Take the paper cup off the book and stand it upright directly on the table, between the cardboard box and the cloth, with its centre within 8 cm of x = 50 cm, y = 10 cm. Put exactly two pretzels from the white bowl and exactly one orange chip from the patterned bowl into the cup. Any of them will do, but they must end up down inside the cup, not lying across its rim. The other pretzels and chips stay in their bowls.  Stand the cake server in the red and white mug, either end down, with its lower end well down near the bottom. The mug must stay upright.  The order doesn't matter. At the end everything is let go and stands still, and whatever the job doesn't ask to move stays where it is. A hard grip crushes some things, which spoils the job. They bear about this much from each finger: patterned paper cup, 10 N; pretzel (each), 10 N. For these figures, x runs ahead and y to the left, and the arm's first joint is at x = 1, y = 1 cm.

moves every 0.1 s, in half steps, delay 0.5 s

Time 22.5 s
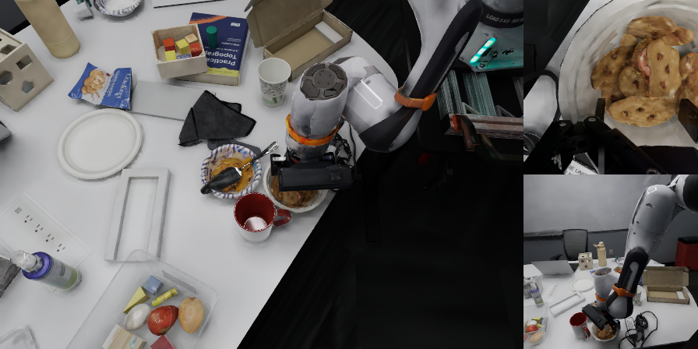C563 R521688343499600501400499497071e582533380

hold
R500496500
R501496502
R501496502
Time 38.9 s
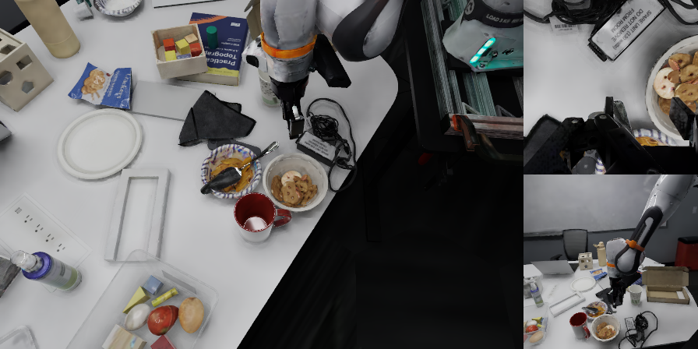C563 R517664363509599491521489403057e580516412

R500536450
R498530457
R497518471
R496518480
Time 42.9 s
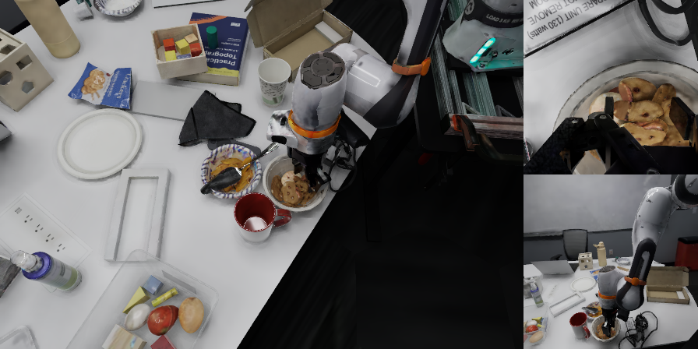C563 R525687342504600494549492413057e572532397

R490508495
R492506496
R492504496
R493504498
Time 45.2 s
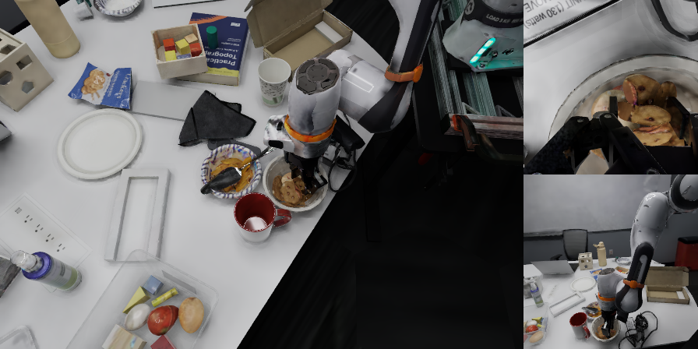C563 R524690341504600493551492414050e570535396

hold
R503498500500500500506
R503498500500500500506
hold
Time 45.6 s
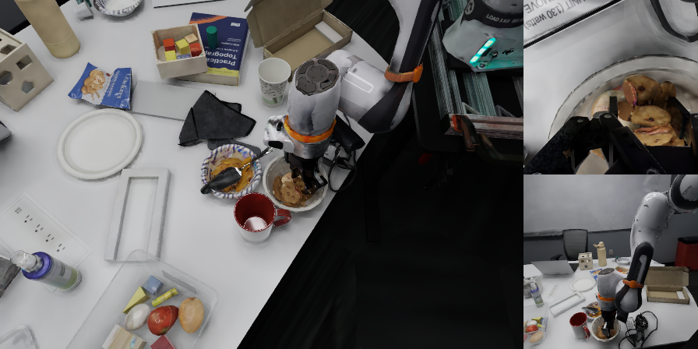C563 R524690341504600493550492414050e570535396

hold
hold
hold
hold
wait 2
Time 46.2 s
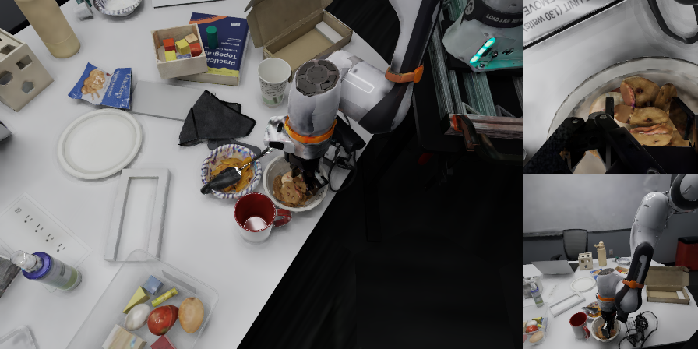C563 R524690341505600494551492414056e570535396

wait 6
R498500501498500501493
R497502500498500501493
R497502500498500501495
hold
hold
hold
hold
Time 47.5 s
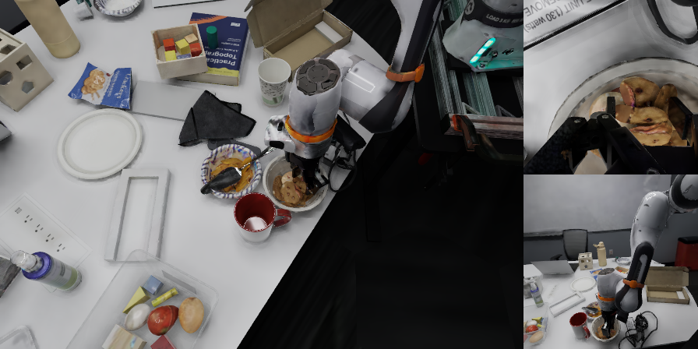C563 R524690341505600494551492414051e570535396

hold
hold
hold
hold
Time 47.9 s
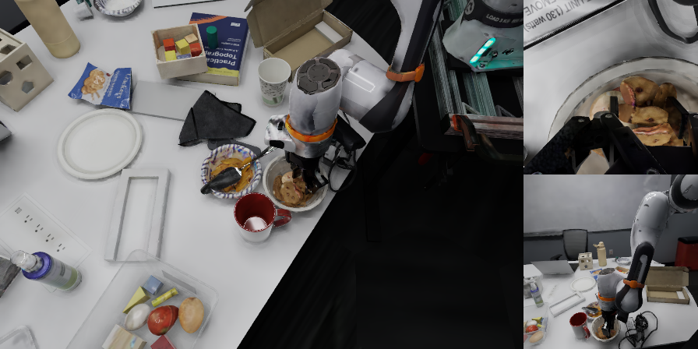C563 R524690341504600493550492414049e570535396

hold
hold
hold
R500502500500500500508
R500502500500500500508
R500502500500500500506
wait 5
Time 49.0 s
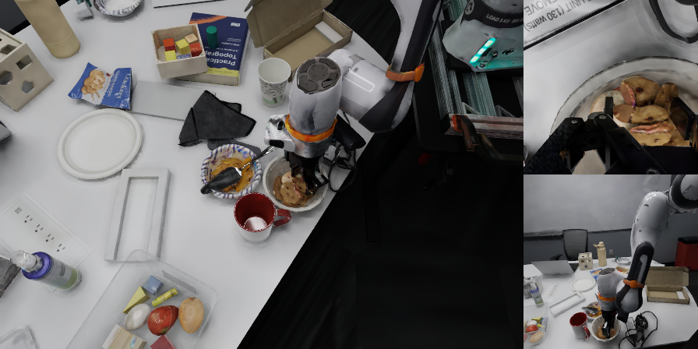C563 R524690341504600493550492414057e570535396

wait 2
R500502500497504497500
R500502500493506495500
R500502500489508493500
R502502499486510493500
R503500497489508493500
R506500495493504495500
R508502494
R508502494
R508502494
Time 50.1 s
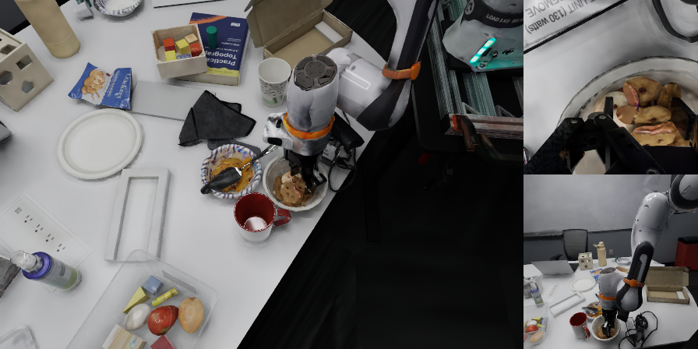C563 R524690342505599491548489413057e569535398

R506502495
R503500497
hold
hold
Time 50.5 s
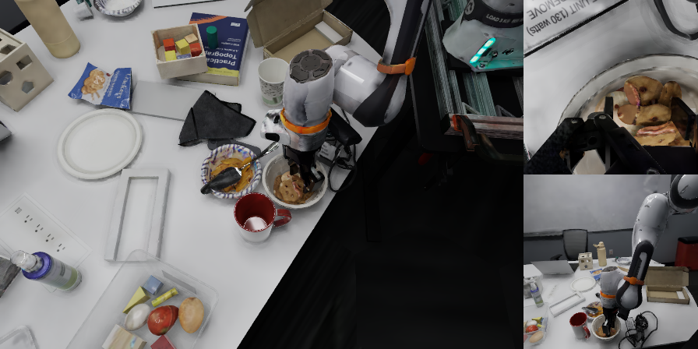C563 R524690342506599488547486413057e568536401

hold
hold
hold
R500500500500500500493
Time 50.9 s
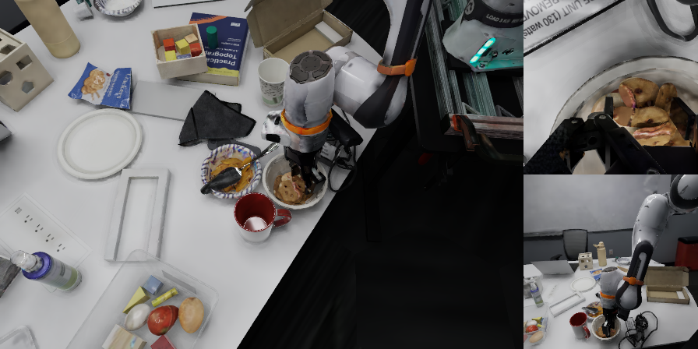C563 R524690342507599487546485413057e568536401

R500500500500500500493
R501500502500500500495
hold
hold
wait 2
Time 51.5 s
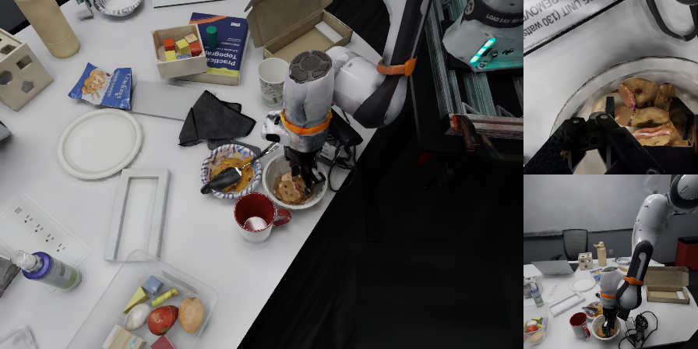C563 R524690342507599487546485413053e568536401

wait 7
R501498502502500499507
R501496502502500499507
R498480504
R494460505
R490452501503490503513
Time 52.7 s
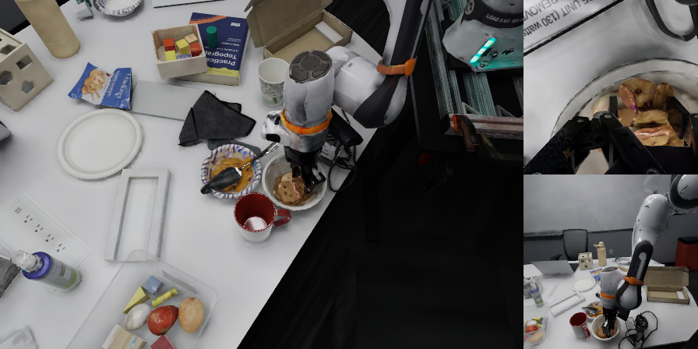C563 R524690342507599486546485413050e567536401

R489444496505480503513
R487448490510468505510
R486452486512460508500
R480462483513454510500
